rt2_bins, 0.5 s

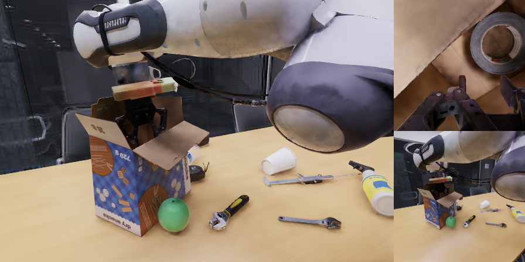R 672 326 187, -4 -12 -99, 3 99 -12, 49. Camera 62 437 408, 88 -37 -29, -40 -92 -2

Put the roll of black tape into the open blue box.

0 116 121 210 124 104 127 117
